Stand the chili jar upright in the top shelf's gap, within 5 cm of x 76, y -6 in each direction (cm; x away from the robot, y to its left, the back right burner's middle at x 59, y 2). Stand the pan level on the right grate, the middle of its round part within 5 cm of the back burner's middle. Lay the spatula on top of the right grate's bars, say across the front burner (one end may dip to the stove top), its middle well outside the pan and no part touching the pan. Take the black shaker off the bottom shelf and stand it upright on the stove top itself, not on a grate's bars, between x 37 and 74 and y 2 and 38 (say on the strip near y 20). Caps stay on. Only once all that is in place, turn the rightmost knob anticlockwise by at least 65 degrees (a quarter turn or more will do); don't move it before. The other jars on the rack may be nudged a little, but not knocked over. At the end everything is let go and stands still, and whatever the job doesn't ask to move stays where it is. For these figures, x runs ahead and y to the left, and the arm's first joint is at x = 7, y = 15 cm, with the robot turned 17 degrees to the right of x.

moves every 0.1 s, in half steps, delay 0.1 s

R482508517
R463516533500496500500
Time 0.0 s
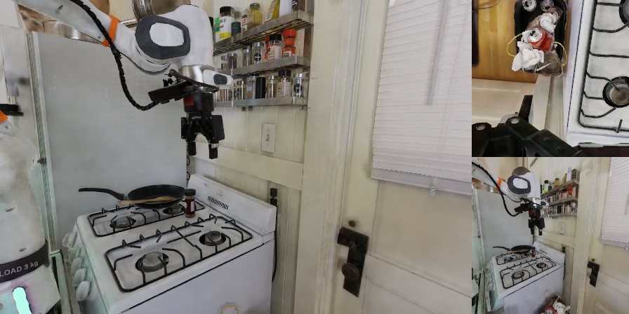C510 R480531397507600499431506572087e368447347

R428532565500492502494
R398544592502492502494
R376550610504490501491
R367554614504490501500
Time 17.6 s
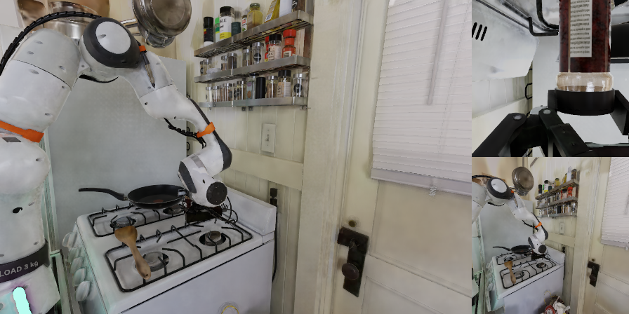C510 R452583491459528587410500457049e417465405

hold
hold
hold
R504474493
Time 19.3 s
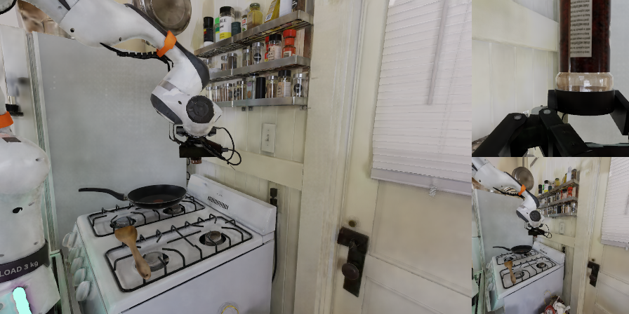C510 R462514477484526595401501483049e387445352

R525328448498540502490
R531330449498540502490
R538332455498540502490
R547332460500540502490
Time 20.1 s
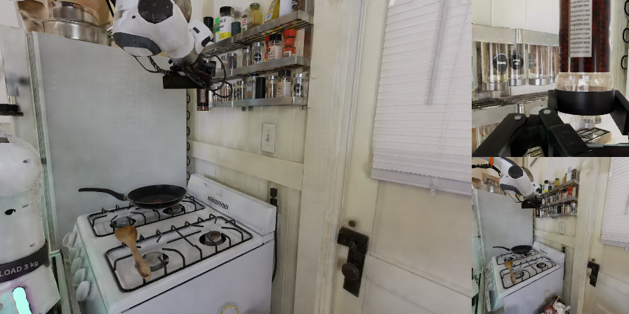C510 R473463464519525595402501519049e366451335

R582332486499542504490
R588334489499542504490
R595334495501542504490
R602336500502542502490
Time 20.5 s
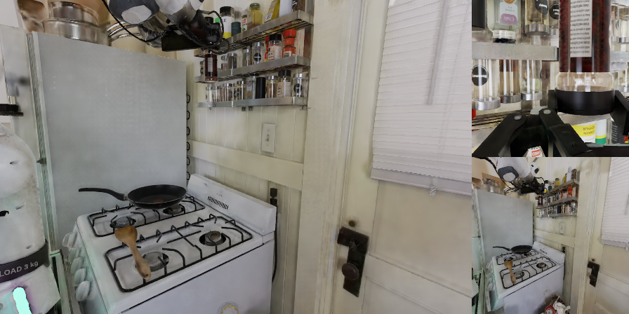C510 R481439459536525590407501537049e362450341

R607338505502542502490
R612340510502540502490
R605354513504536503490
R599370516505532503490
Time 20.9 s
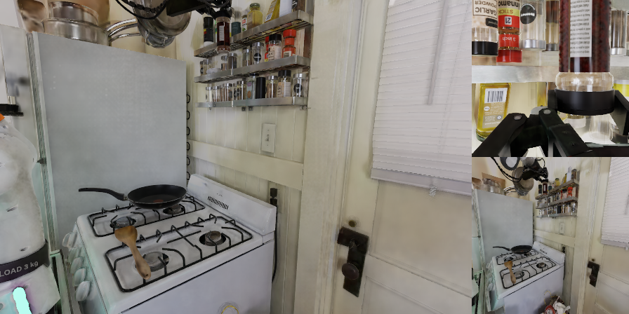C510 R492416456553525581416502554049e365448350

R582400517505524503490
R568424518504518503490
R549452518503510505490
R535470517503506505490
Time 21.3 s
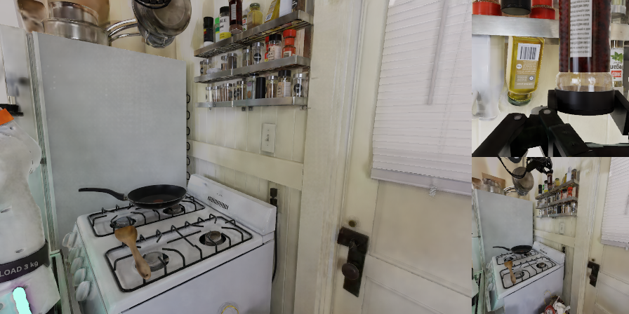C510 R500404456561524575422502562049e370446357

R525484517503504505490
R519490516
R515492515
R513492515
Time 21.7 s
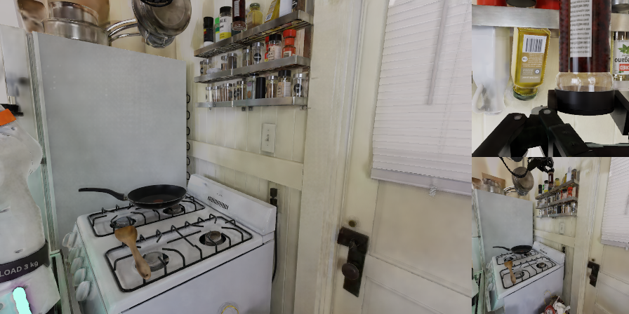C510 R502403456562524575423501563049e372445359

R514494513
R511496508
R507498504
hold
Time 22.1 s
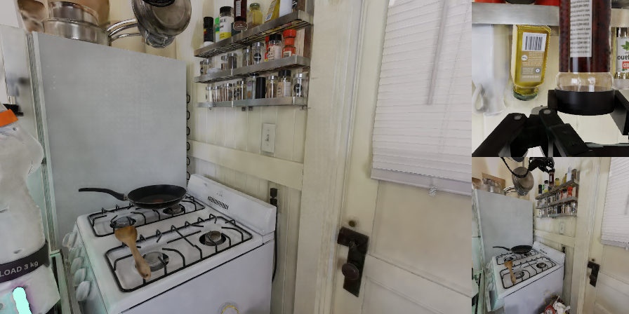C510 R504402458562524575423500564049e374445360

hold
R496500499
R496502499
R496502499
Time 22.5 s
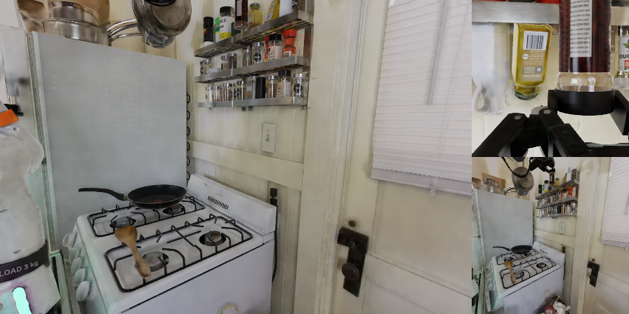C510 R504402458562524575423500564049e375445361

R496502499
R496502499
R496502499
R496502497
R496502497
R504486511
R513468525
R529448549
R550434567
R572440578
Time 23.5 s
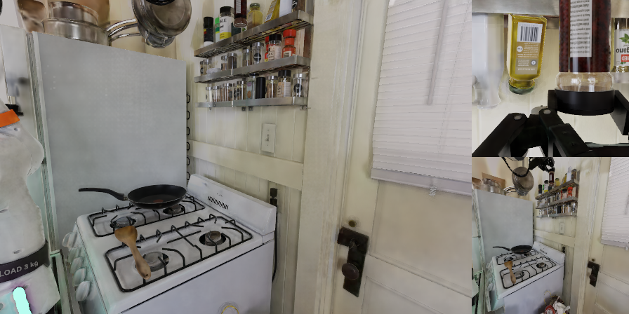C510 R504397462562525574423500564049e379445364

R586450581
R594466580
R596476579
R586482570
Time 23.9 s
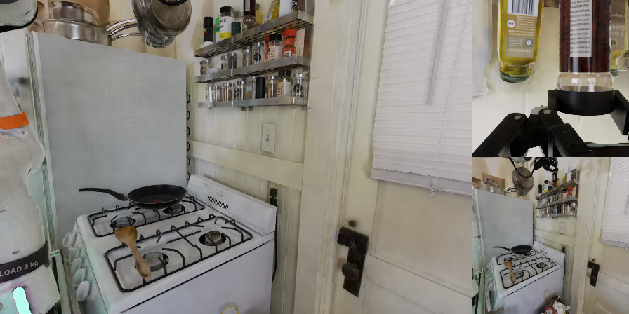C510 R514393472563526574424501565049e392445371

R575484562
R554492548
R534500535
R517508526
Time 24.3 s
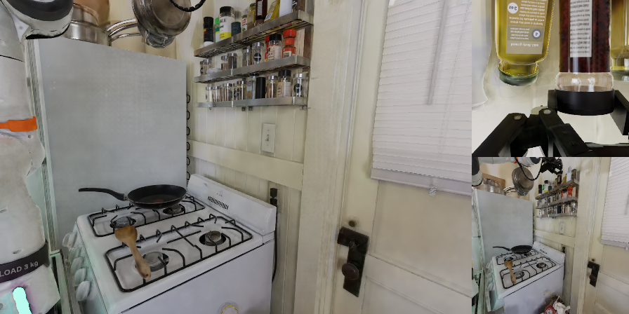C510 R523394478563526574424500565049e403448376

R504514521
R500516518
R499522516
R499518514
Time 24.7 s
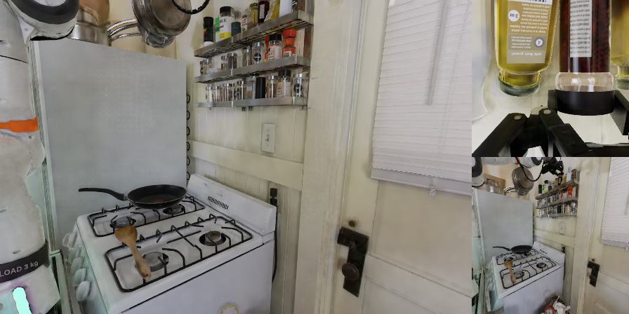C510 R524396479562527574424499565049e405448377

R496512511503496496490
R492506511503496495514
R490502508503496495510
R490500508503496495510
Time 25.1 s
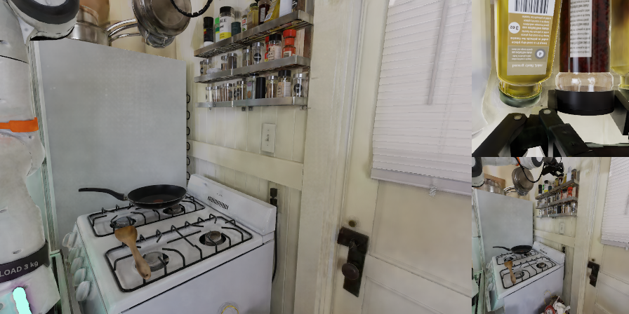C510 R525397479563527573424499565055e404448377

R492502509503496496500
R494504509
R496506507
R499504504
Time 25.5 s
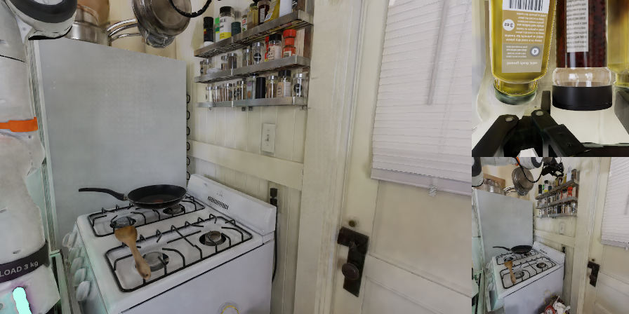C510 R524397480562525575423500564059e404448377

hold
hold
hold
hold
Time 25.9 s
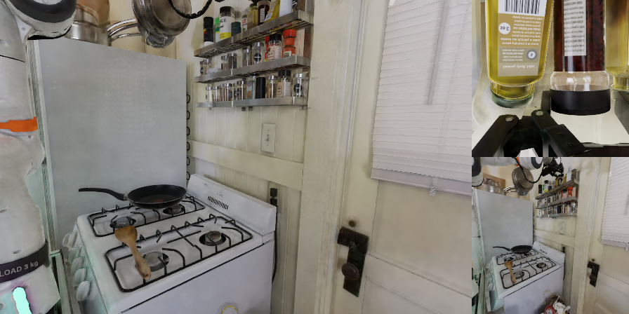C510 R524398481562525575423500564059e403448377

hold
hold
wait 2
R484494480
R467488461
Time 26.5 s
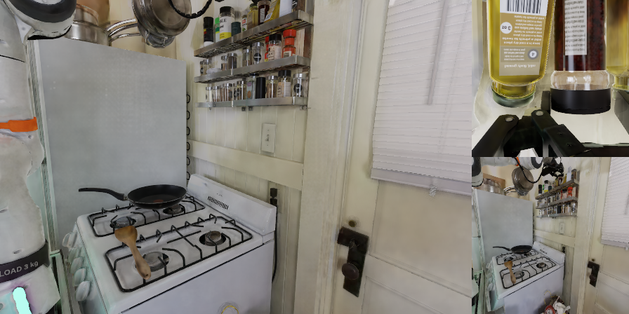C510 R524397480562524575423500564059e402447376

R446492434
R428500414496502501500
R431556419491506506500
R439612430488510510500
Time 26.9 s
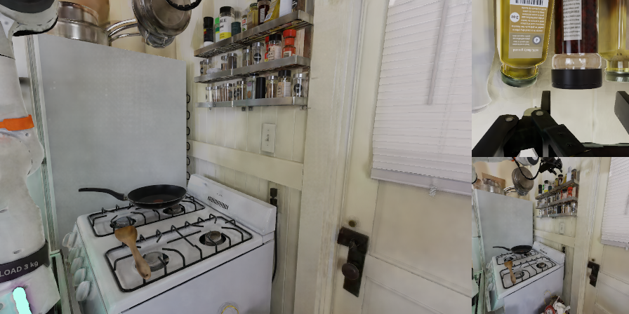C510 R517394471562523575423499564059e394446371

R456664454485512513494
R471692470483514513494
R480702478484514511493
R481700482484516511500
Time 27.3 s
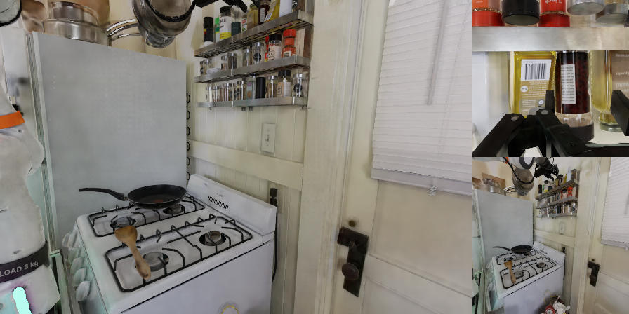C510 R513418466564533570427498568052e381444365

R480692486486516509500
R478684485486516509500
R480662486486516507500
R482642486487514505500
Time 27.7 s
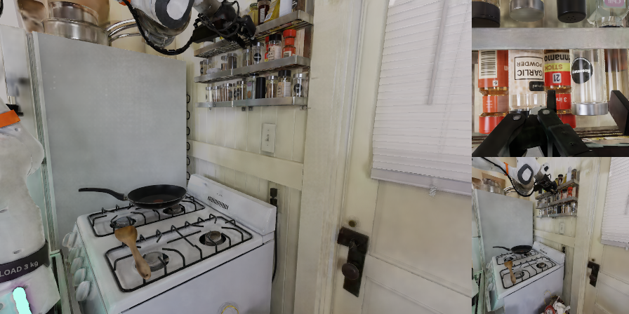C510 R511447465565541564431498572050e375445363

R486604487489512504495
R488574489491510502495
R491538492494508499500
R495512497496506497500
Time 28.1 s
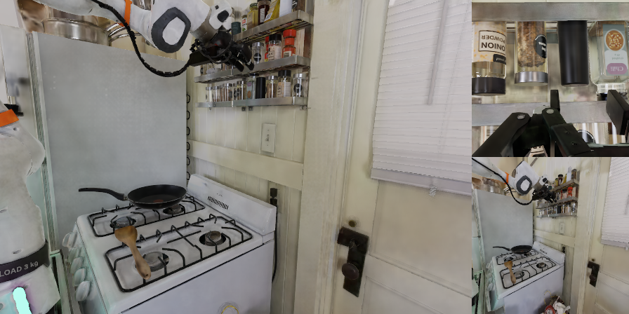C510 R510462463566546560433498575045e373445363

R496498499496504497500
R498492502
R500490502
R499492504
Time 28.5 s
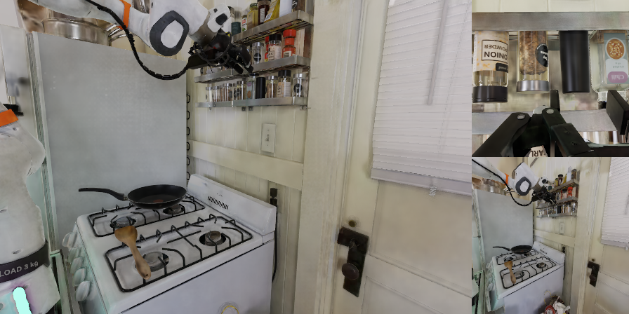C510 R510462463566546559434499575045e372445363

R499494504
R499494504
R502496502
R502496500
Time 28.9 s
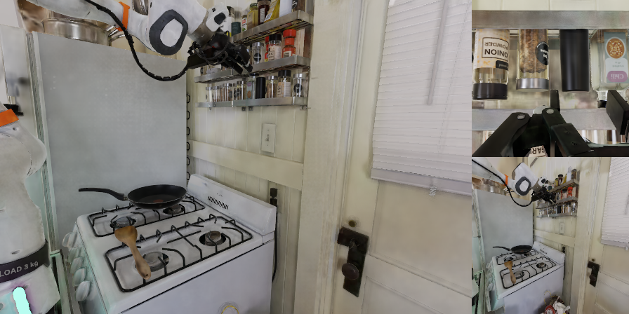C510 R509462463567546558435500576045e371445363

R504496501
R502496502
R502498502
hold
hold
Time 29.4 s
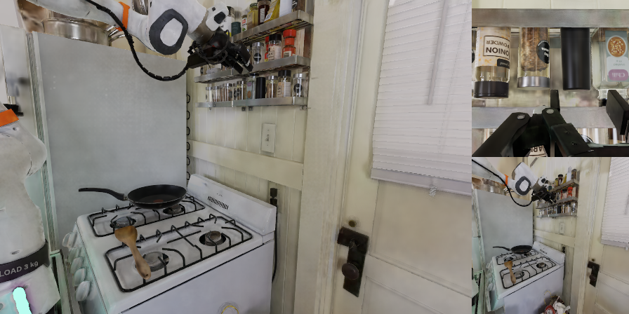C510 R509461463568546558435500576045e371445364

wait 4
R513520515500500502500
R523540527497500505500
R538562544494500507500
R552576553494500509500
R555562552497502505500
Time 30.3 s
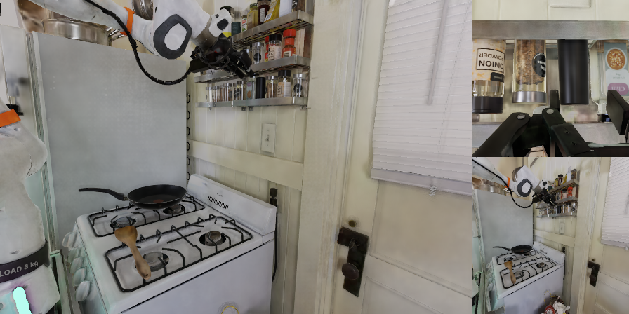C510 R512469467566550556435500576045e376445366

R554544546500502502500
R545524538
R538512532500500498500
R535504529
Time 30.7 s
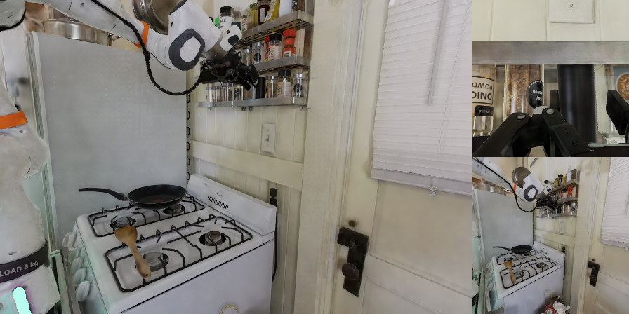C510 R518476473565553555435500576045e384445370

R533502529
R533502529
R531502529
R524500523
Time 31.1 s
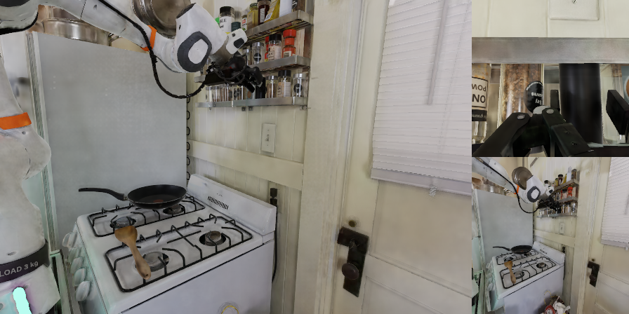C510 R522477476565553555435501576045e389445372

R517498516
R510496510
R507496507
R503496507
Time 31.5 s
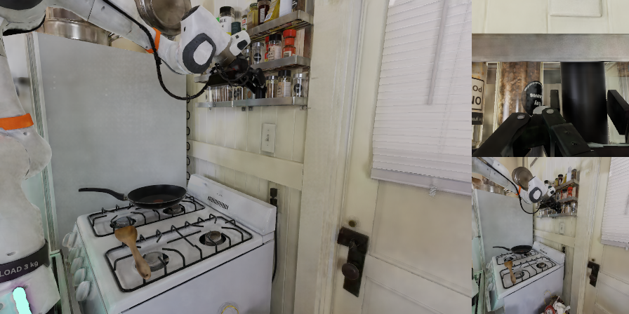C510 R524477477565553555435500576045e391445373

R503496507
R503498505
R502500502
hold
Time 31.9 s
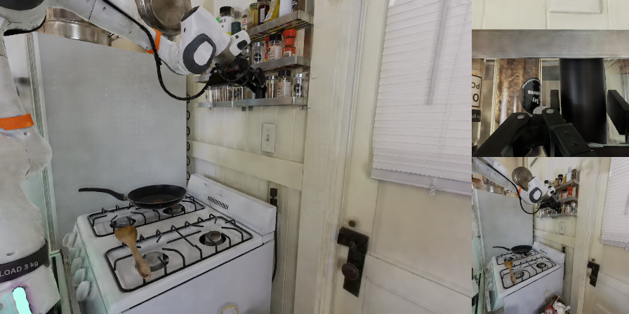C510 R524477478565552555435500576045e392445373

hold
hold
hold
R500500500500500502460
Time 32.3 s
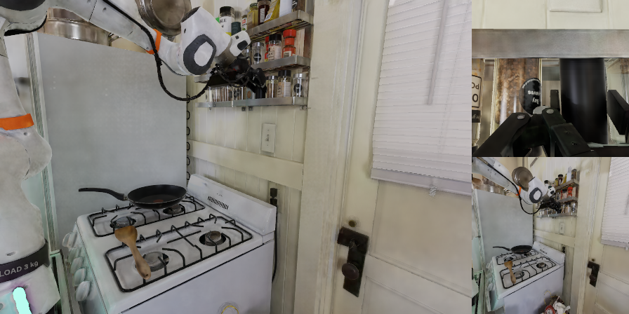C510 R524477478565551556435500576045e392445373

R500500500500500502460
R500500500500500502460
R500500500500500502462
R500500500500500502462
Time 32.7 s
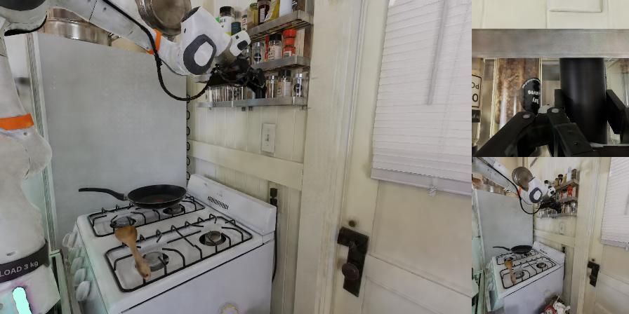C510 R524477478565551556435500576038e392445373

R500500500500500502462
hold
hold
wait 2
R498494500506500493490
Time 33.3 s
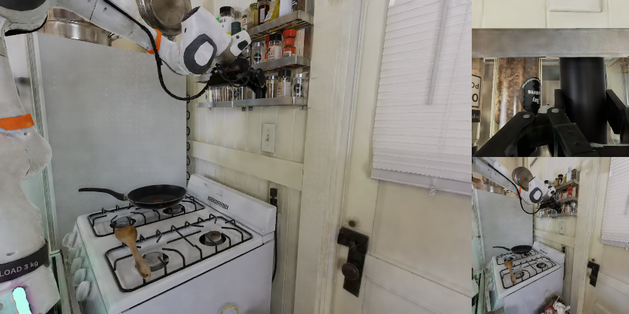C510 R524477478565552556435500576038e392445373

R498486498511500488490
R496478497513500486490
R494476499511500486490
R492474498506498489490
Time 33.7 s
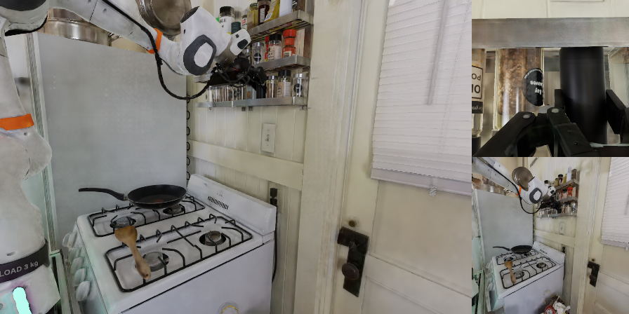C510 R525474478567547557436499576038e392445373

R490472498504498491490
R491478496504498493490
R491482496503500495490
R491488496503500495490
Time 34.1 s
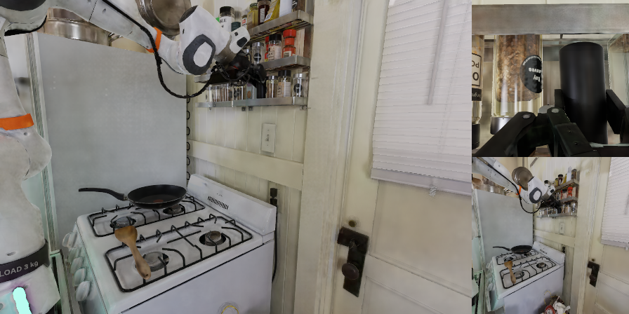C510 R525472478568545558435499576038e392445373

R491490496
R482492488
R473494480
R461500470
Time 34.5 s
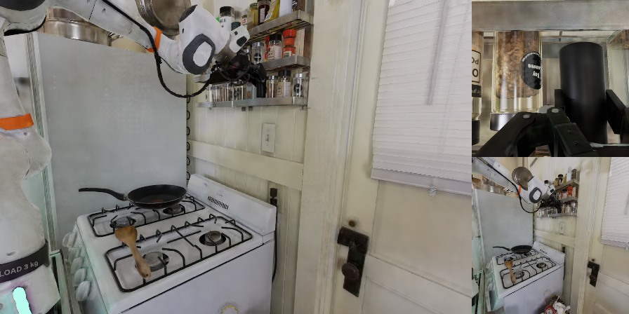C510 R525471478568545558435499576038e391445373

R451504460
R439506449
R431510439
R421528447496486497490
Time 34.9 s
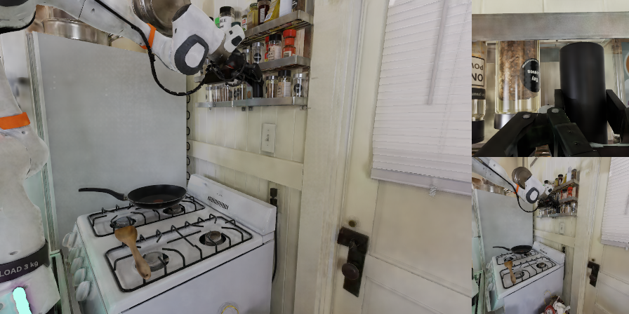C510 R519472474568544559435498576038e386445369

R413548456494472499490
R405576475491452502490
R424572485491458502490
R417594498489446506490
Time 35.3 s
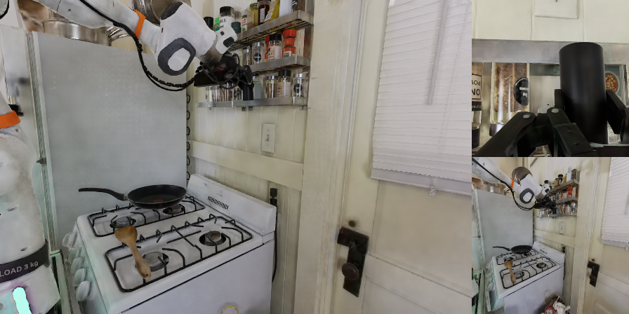C510 R509478470557546568424500564038e382444362

R410612510489438506490
R398634520489428506490
R398648528491432502490
R401656535496440501490
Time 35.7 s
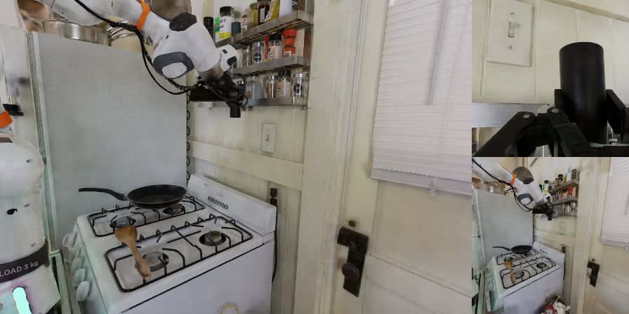C510 R497496473531553579407499537038e385444356

R412662543498448500490
R421668549498454498490
R432672554498462498490
R440672555499466496490
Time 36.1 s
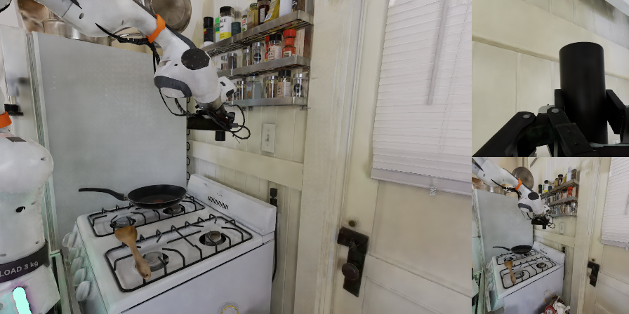C510 R484520480509553584401498512038e391445361

R446672556499470496490
R450674557499470496490
R454674556499472496490
R458674557499474496490
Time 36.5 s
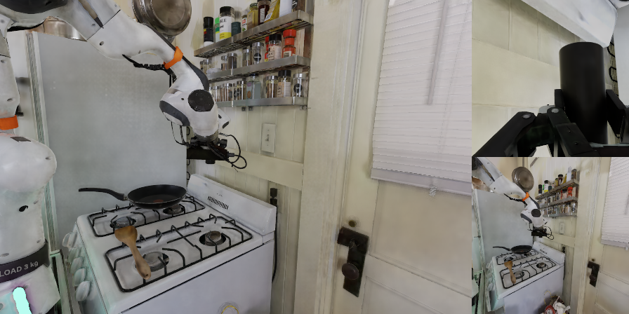C510 R473545488495553585400498496038e398447375

R467676554499476496490
R471680553499478494490
R483682542499484494490
R494684531499490496490
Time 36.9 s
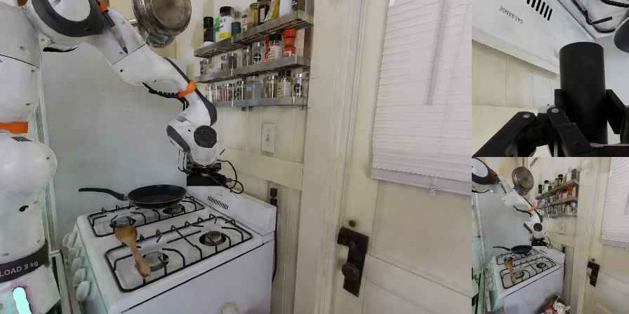C510 R466569495485553584401498484038e405454393

R505662517
R513638509
R518600504
R518570502
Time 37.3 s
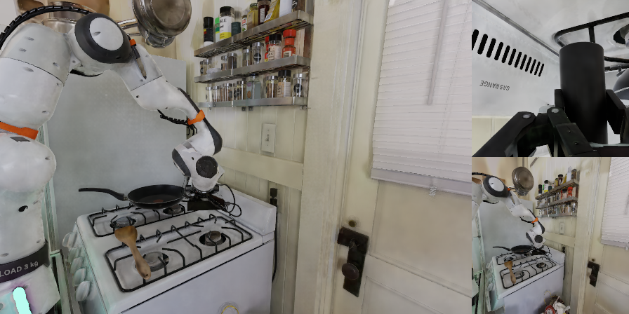C510 R465591497483554582402498481038e411463407

R516548501
R512538500
R509526498
R507520495
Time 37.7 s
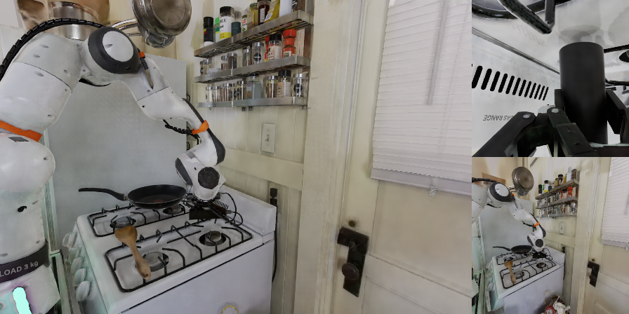C510 R466597498483554583402498481038e413467411

R507512495
R505508495
R505508495503502496523
R506508493503502496523
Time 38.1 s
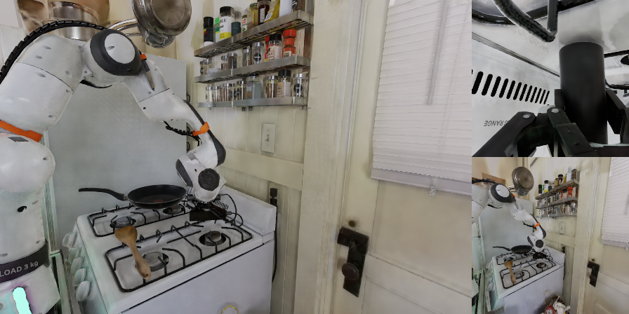C510 R466598498483553583402499481038e414468412

R504508493500502498523
R502508492500502498516
R499504496500500500506
R496502497
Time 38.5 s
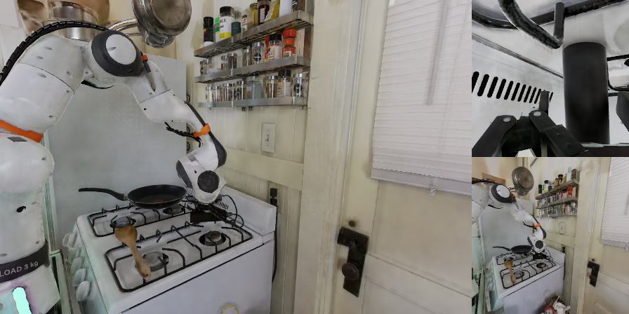C510 R467599498484553583402500482061e415468412

R495500497
R496500497
R496500497
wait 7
R504476482
R505452466
R493424444496510509500
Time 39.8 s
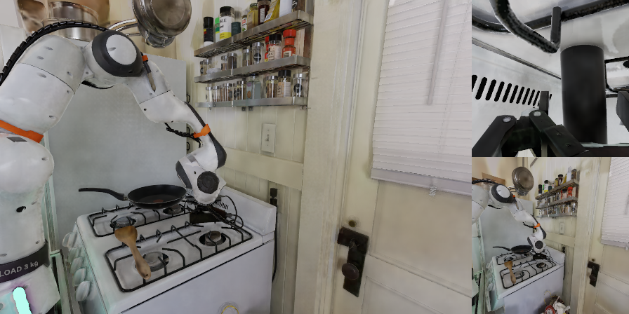C510 R467598497484553583402500481061e414467410

R478398428494520521500
R444406434490536539500
R417422445485548552500
R396446461482554560495
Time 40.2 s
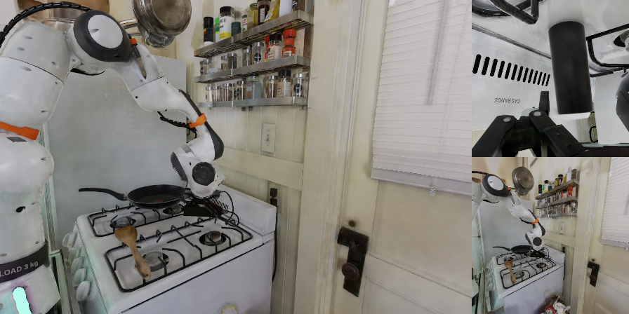C510 R464587489487553584401485495061e409459401

R387466475481558564495
R385476481479560565494
R389480482479560565500
R395480483481562565500
